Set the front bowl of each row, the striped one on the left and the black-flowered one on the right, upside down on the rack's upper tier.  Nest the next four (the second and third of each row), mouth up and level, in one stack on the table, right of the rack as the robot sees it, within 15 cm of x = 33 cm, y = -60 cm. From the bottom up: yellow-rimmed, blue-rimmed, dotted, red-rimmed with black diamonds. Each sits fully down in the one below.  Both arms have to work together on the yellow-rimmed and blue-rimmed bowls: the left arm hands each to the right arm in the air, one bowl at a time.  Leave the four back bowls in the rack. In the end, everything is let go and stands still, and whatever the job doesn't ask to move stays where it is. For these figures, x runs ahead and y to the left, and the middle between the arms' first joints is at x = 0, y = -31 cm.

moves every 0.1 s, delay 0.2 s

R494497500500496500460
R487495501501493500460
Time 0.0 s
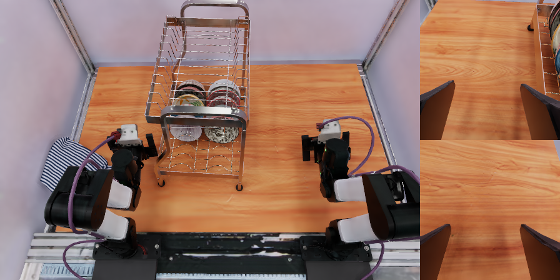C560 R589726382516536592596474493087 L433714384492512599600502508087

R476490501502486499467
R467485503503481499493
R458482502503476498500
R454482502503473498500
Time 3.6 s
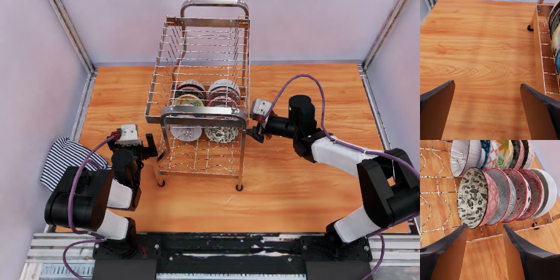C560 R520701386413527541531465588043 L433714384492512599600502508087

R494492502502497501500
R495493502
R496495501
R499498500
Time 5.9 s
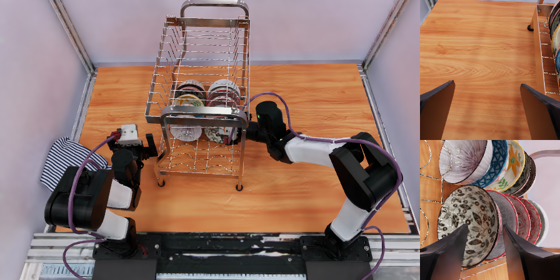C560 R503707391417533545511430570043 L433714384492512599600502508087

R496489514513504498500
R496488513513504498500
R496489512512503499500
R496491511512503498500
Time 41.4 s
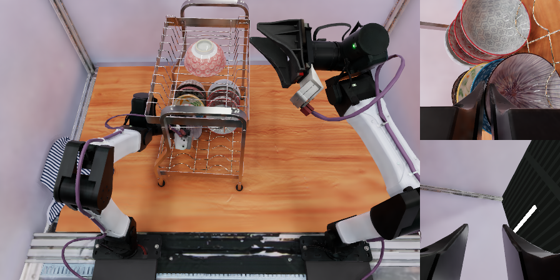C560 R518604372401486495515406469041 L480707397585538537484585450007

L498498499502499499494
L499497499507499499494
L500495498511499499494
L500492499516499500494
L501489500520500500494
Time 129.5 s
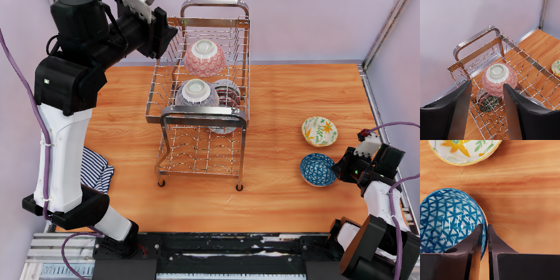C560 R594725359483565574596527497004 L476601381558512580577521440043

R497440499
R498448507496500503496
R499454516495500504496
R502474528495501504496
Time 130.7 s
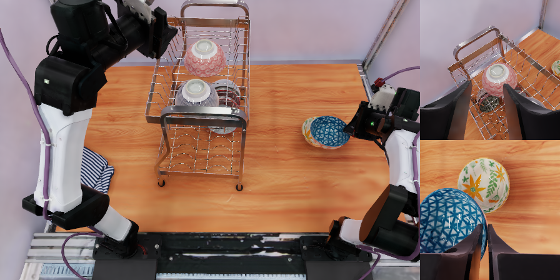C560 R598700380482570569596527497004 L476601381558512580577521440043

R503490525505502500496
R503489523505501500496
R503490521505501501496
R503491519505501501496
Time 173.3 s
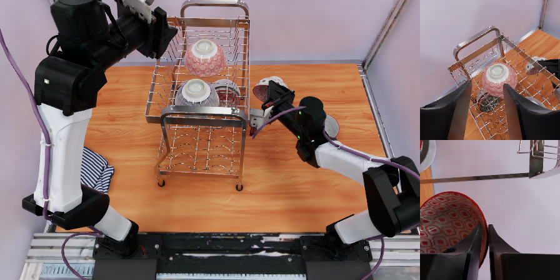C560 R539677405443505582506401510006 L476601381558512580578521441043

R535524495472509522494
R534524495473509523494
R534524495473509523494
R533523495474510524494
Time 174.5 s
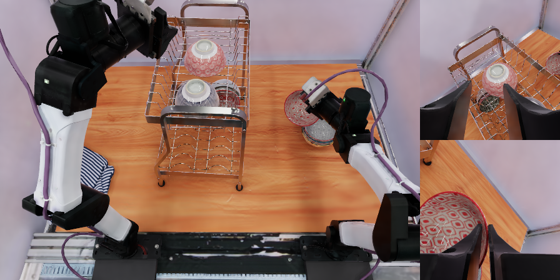C560 R572684402463524590567440544006 L476601381558512580578521441043

R524509494478511527494
R523511494478511527494
R522515494478511528494
R522519494477511528494
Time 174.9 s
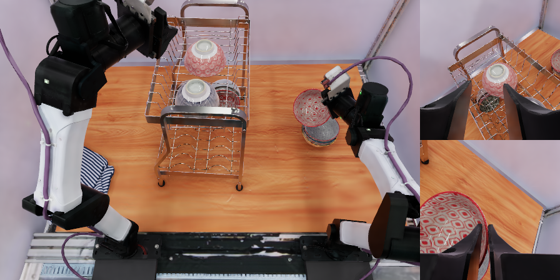C560 R582684401469529590582461541006 L476601381558512580578521441043

R522523493476511528494
R521523492476511529494
R519521492477511528494
R510518493481508523494
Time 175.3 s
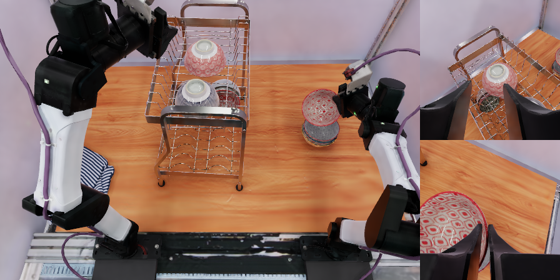C560 R591686400473536589593484534006 L476601381558512580578521441043

R507517493482506522494
R505517493484505520494
R507516494485505520494
R507516494486506518494
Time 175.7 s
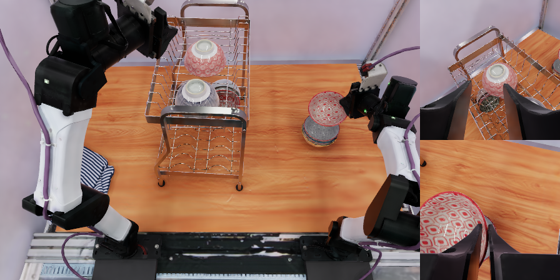C560 R596689398475543587596503526006 L476601381558512580578521441043

R501513495488503515494
R499511496489503514494
R500510496489503514494
R502510496489503515494
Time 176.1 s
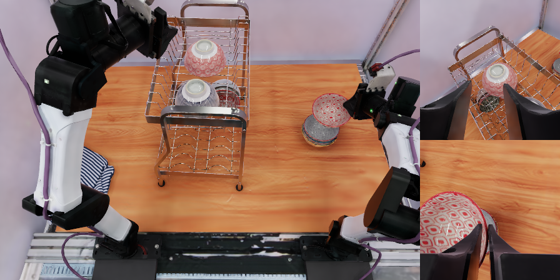C560 R600692398476547585597513520006 L476601381558512580578521441043

R504512495488504515494
R502511495489503514494
R498510495490502513494
R495508496492501511494
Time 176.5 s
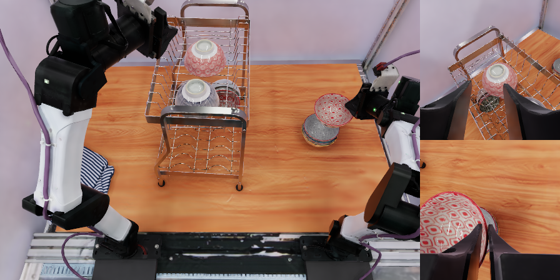C560 R602693398476549584597519516006 L476601381558512580578521441043

R494506496493500510494
R495506497493500510494
R495506497493500509494
R496506497494500508494
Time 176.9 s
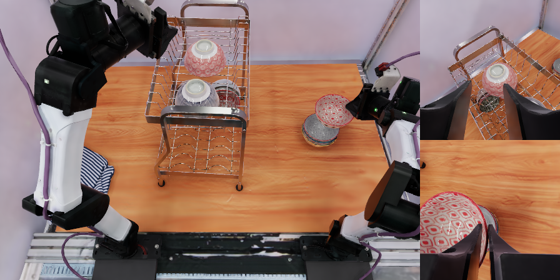C560 R602694397476550583597522515006 L476601381558512580578521441043

R496506496495500506494
R497504495496500504494
R498502497
hold
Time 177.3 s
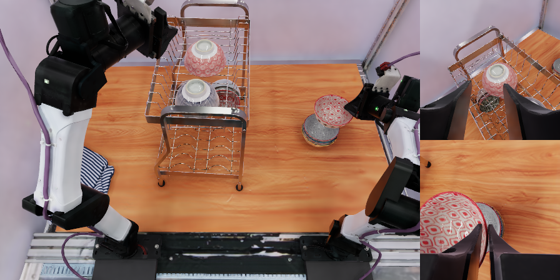C560 R601695397473552581595529513006 L476601381558512580578521441043

hold
hold
hold
R499509504501500501494
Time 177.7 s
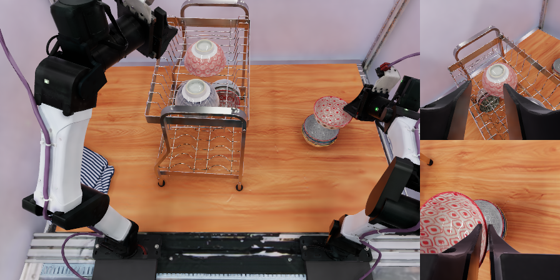C560 R601696396472553580594531513006 L476601381558512580578521441043

R498517506501500503494
R496527508500500504494
R495534508500500505494
R494529504500500504494
R494526503501499504494
R494520502502499503494
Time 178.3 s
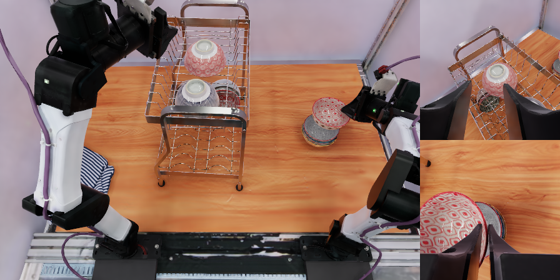C560 R601702398471553579593534511006 L476601381558512580578521441043

R495517502503499502494
R494520500
R495519499
R495518499
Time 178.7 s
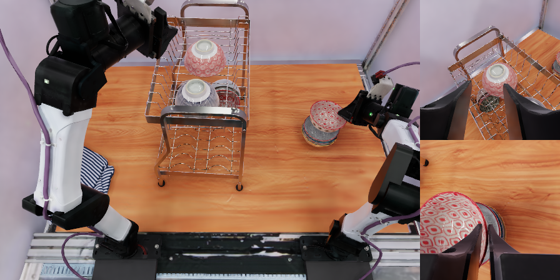C560 R601706399469552580592537511006 L476601381558512580578521441043

R495515498
R495515498
R495515497
R495517497
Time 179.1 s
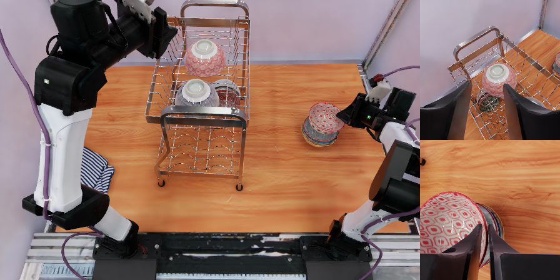C560 R601710400469551580592537512006 L476601381558512580578521441043

R494515497
R494513497
R495509497
R495508497
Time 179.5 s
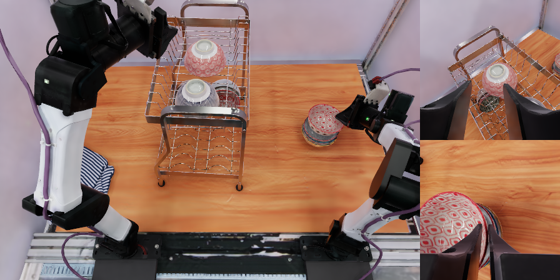C560 R601712400469551580592537512006 L476601381558512580578521441043

R494509496
R494509496
R495508496
R497504498
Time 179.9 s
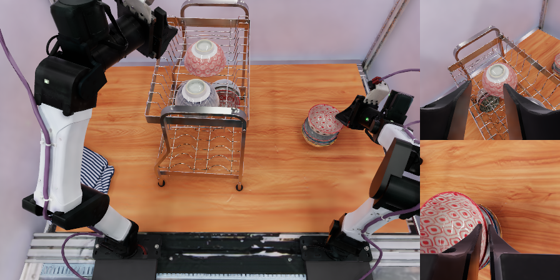C560 R601713400469551580592537512006 L476601381558512580578521441043

hold
hold
hold
hold
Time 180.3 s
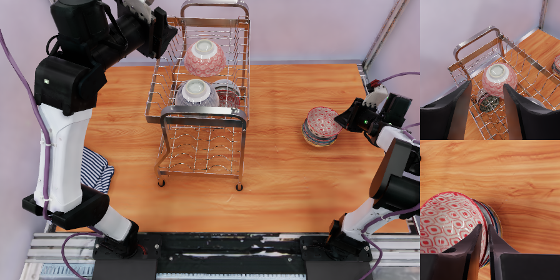C560 R600714399469551580592537512006 L476601381558512580578521441043

hold
hold
hold
hold
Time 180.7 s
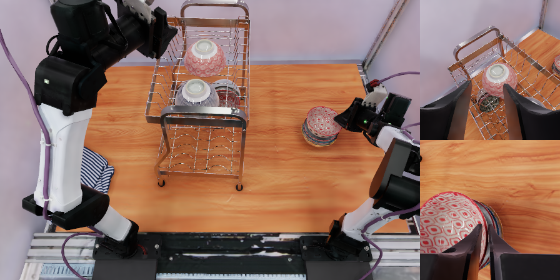C560 R600714399469551580592537512006 L476601381558512580578521441043

R500500499499500501524
R500500499499500501524
R500500499499500500521
R502501499
R503502499
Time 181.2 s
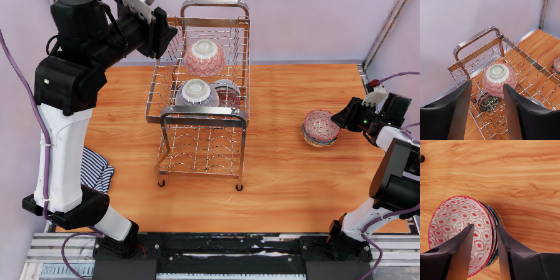C560 R599714399467550580591539513028 L476601381558512580578521441043

R503502499
R503502499
R503493500
R503483500
R502470495
R502457491
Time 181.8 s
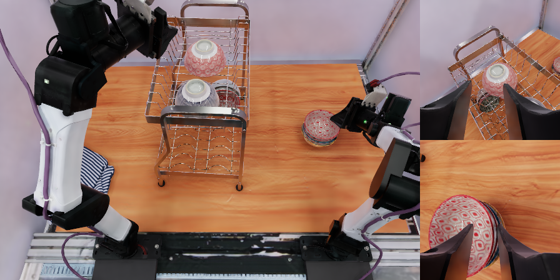C560 R599714399467551580591539512029 L476601381558512580578521441043

R503448481502500498531
R504447474501500498531
R508451468500500499522
R510455465
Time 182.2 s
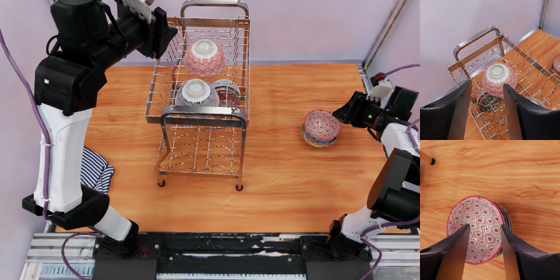C560 R599702396468550580592538513048 L476601381558512580578521441043

R506472474497499501500
R500486483497498502500
R496498491497497502500
R496501494498498502500
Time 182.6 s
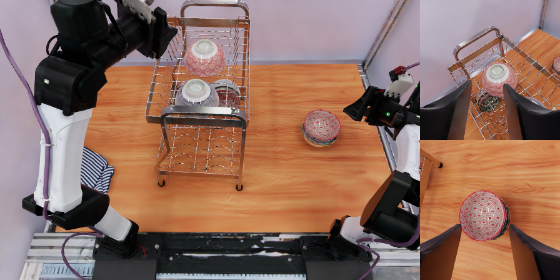C560 R602689389471550582593536511059 L476601381558512580578521441043

R499499496
R500498498
R500497498
R501497499
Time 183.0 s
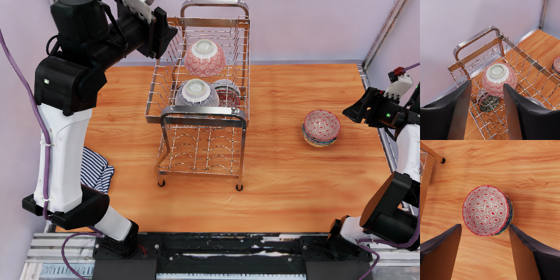C560 R601690387469551580592538512059 L476601381558512580578521441043

R501497500
R501497501
R501497501
R501497501
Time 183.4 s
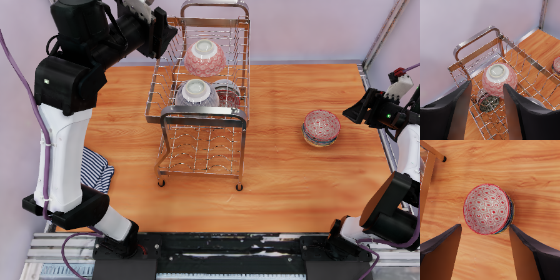C560 R601690387468551580592538512059 L476601381558512580578521441043

R501497501
R501498501
hold
hold
hold
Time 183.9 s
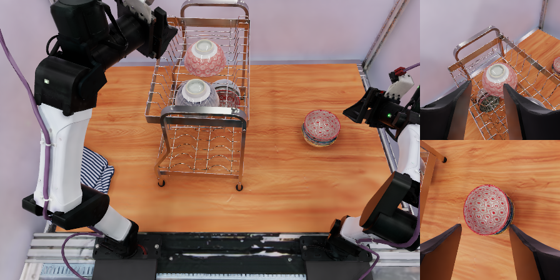C560 R601689387468551580592538512059 L476601381558512580578521441043

hold
hold
hold
hold
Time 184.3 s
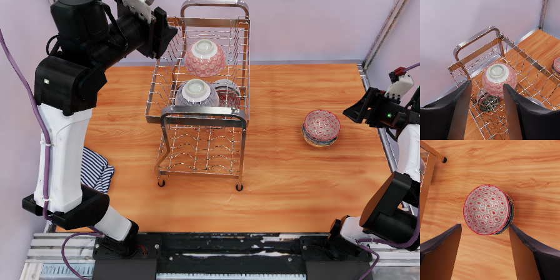C560 R601689387468551580592538512059 L476601381558512580578521441043

hold
hold
hold
hold
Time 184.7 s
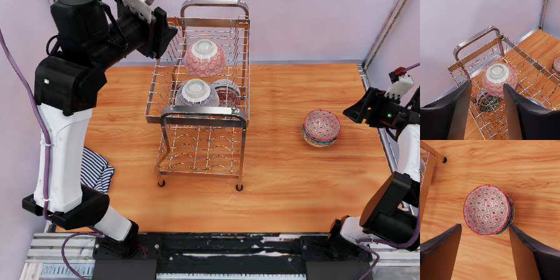C560 R601689387468551580592538512059 L476601381558512580578521441043

hold
hold
hold
hold
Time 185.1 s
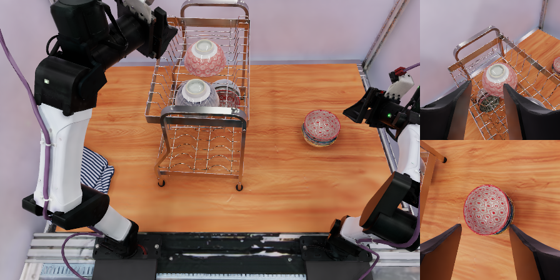C560 R601689387468551580592538512059 L476601381558512580578521441043

done
